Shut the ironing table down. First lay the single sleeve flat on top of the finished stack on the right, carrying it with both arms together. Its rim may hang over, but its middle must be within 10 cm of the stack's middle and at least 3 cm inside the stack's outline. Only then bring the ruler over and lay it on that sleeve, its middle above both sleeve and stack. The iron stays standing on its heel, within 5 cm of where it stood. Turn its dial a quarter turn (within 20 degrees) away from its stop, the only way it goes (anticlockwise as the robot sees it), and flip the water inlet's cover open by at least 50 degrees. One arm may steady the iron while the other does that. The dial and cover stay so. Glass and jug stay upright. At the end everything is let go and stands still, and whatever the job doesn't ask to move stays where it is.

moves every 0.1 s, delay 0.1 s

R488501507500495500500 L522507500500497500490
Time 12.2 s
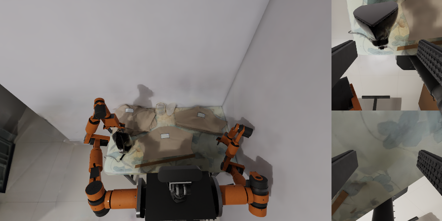C555 R600809370500600500575500434073e593788328 L406746377502600499600498502074e373728357

R476500514500490499500 L545512501501493501490
R472500516501489499493 L552515501501493501485e521498509
R472500517501489500493 L552515501501494500493e519496508
R472500516500489500490 L544518501501493500487
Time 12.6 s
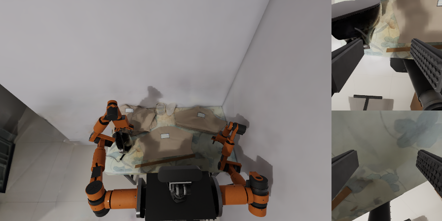C555 R591810375500600500583500444069e588787329 L423752377501600499599499512058e380730360

R473500516500489500495 L540522500501493501492
R472500516500489499494 L531529497501496501492
R472499517501489499500e480492506 L524533496501498500500
R472499517501489500494 L514540496
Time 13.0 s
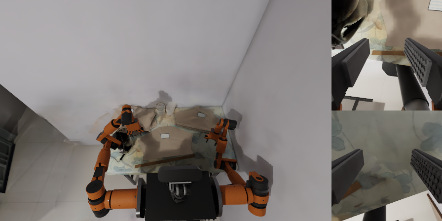C555 R578811382500600500591500459060e581784331 L438763377500600501598500520046e389736361

R472500516500489500500 L507545495
R473500516500488499493 L501549493
R473500516501489499500 L499551493
R473501516501489500494 L498551494
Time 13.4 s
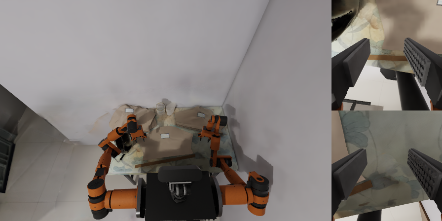C555 R566811388501600501597500475052e574780334 L440784375500600502598500521045e387751355

R474503515500489500500 L498550494
R477508513500492499500 L497547495
R479513512501494499500e500498503 L497546496
R483520509500496500500e504503499 L497544498
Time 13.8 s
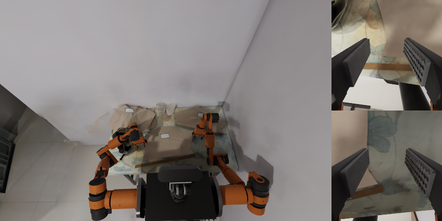C555 R554814394500600502599500489048e569778335 L439805373500600502598500521045e381763345

R487526507 L497542499
R488529506 L497542499e498525477
R489530506 L498542499e501526476
R495517503 L500524499
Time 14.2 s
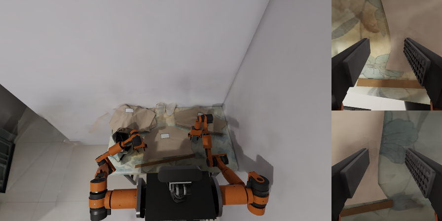C555 R548826397500600502600500491048e568779334 L436824372499600502598500520045e378772336

R500503501e506502501 L501505500
Re506501502 L502498501
R502499501 L502498501
L502499501
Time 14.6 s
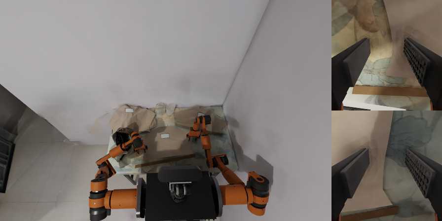C555 R546829397500600501600500492048e568780333 L436829371500600501598500521045e378775333

hold
hold
hold
hold
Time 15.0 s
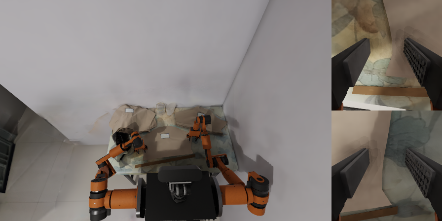C555 R546829397500600501600500492048e569780333 L436829371500600501598500521045e378775333

hold
R499506499500502500500 L502505500
R498511497500503500500 L503511500500499500500
R498510497 L502511500
R499508498 L502508500e508511492
R499506500e508503500 L501506499e509511492
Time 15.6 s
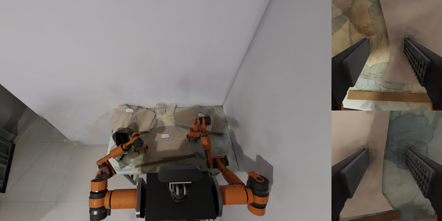C555 R546832397500600502599500489048e569781331 L437831372500600502598500522045e379776332

R500504500e510503502 L501504499
R501502500500500500485 L500502500500500500488
R500500500501500500485 L500501500500500500488
R500500500500500500491 L500501500500500500492
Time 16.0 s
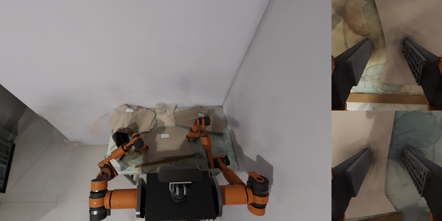C555 R545832397499600502599501490038e571782332 L438832372501600502597499522039e381779331

R502502500 L500501498
R502501500
R502501500
R502501500500500499487 L500501500499500500486
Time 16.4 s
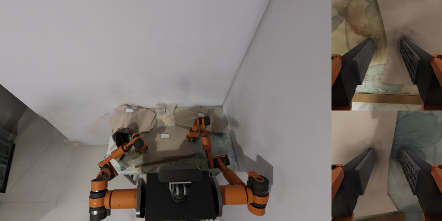C555 R544832397499600502599501489034e570781332 L438832372501600503597499523036e381779330

R502501500500500499487 L500501500499500500486
R505501500500501499489 L500500499500501500488
R505502500500502498495 L501501499500501500494
L501500499500501500495
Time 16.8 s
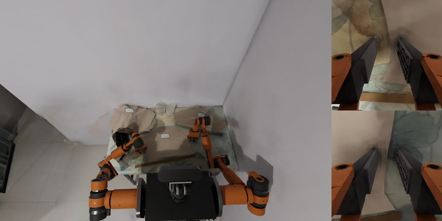C555 R545832397499600502600501490024e570781332 L437832372500600502597500523027e381779331

L501501499500501500495
L501501500500501500505
R501500500500501500485 L501500500500501500490
R501500500500501500485
R500501500500501500488
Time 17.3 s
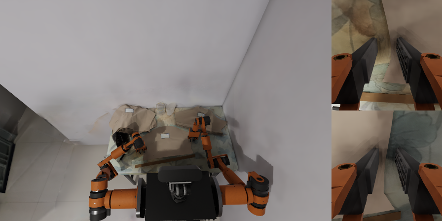C555 R546832397500600502600500490017e570781332 L436831372499600502597500523023e381779331

R502501500 L502501499500501499489
L502499499500501499491
R499499498 L503499499500501499493
L502500499500501499495
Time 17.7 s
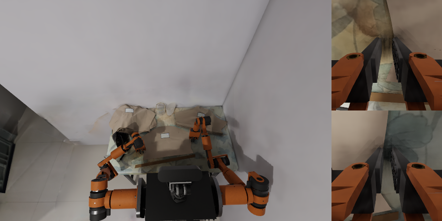C555 R547832397501600502599500489010e571781332 L436831372499600502597501524013e381779331

L502501499
hold
hold
R500500500500500500490 L502500500500501500488
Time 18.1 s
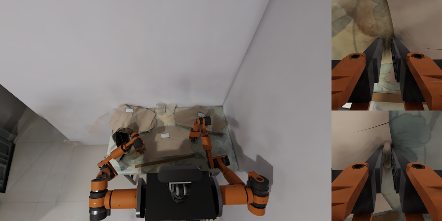C555 R547832397501600502599499488010e570781332 L436831372499600502597500524012e380779330

R500501500500500500490 L502500500500501500488
R499501500500500500492 L503500499500502500491
R499500500500500500492 L502500499500502499491
R500500500500500500492 L502500500500502499491
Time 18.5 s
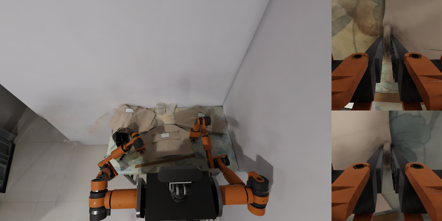C555 R547832397501600502599499489009e570781332 L436831372499600502597501525010e381779331

hold
hold
hold
hold
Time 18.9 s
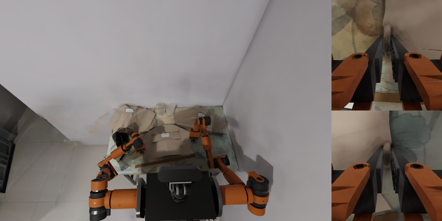C555 R547832397501600502599499489009e570781332 L436831372499600502597500525010e381779331

hold
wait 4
R499492499 L502493499
R499484499 L502485499
R502474501 L506474501
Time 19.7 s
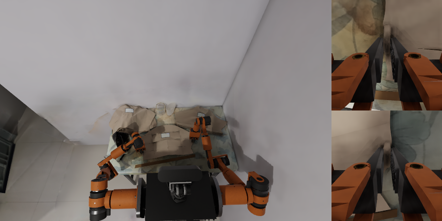C555 R547830396501600501599499489008e570781332 L436829372499600502597500525009e382778332

R504465502 L511465502
R508463503 L513463504
R510464503e512487519 L514465505e525490518
R516468504501502499492e515488518 L519468508e527490518
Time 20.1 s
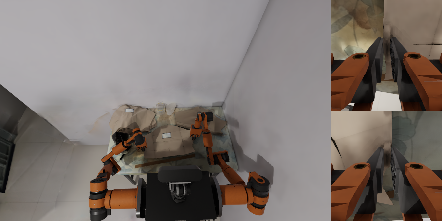C555 R548816396500600501599500490008e571776338 L442816372500600501598500522009e388774339

R522471505 L523472509502501499492
R527476505500502498492 L526475513503503499492
R531479506500503497492 L529478515502503499492
R532481507500504497492 L530480516502502499492
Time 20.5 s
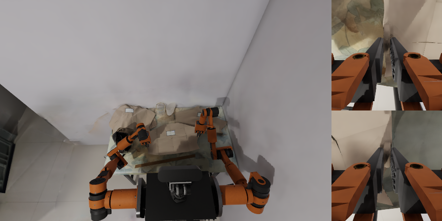C555 R558804398503600501599497487008e577772345 L452804377502600504598498519009e399768346

R533482507500503497492 L530482517503502499492
R532485509501503497492 L530486519503503499492
R531489511501503497492 L530488521503502499492
R531492514500503497492 L529491523503502499492
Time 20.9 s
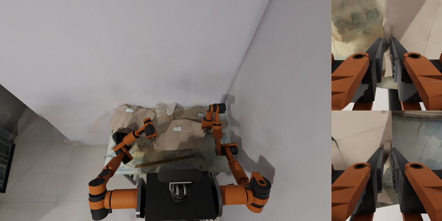C555 R571798402507600502598493483008e584768350 L464798385503600507599496515009e409761353

R531494516500503497492 L528494525503503499492
R530497517501503497492 L528497527503502499492e521486506
R530500518501503497492e508493505 L528499529503502499492e521486506
R530501519501503497492e506492506 L529500530503502499492
